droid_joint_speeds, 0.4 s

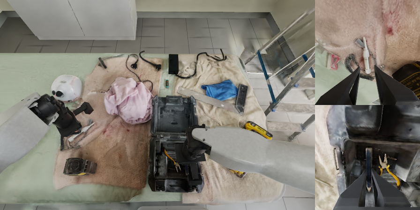R joints -53 -33 90 98 32 24 77, 418 -10 21, -14 0 -99, -5 100 1, 12. L joints 32 63 -52 -87 1 53 61, 535 447 52, 1 0 -100, -78 -63 -1, 36. Camera 328 111 678, 46 -1 -89, 0 -100 1

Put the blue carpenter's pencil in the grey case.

[0.01, 0.00, -0.01, -0.01, -0.01, 0.00, 0.00, 0.70, 0.00, 0.00, 0.00, 0.01, 0.00, 0.00, 0.00, 0.60]
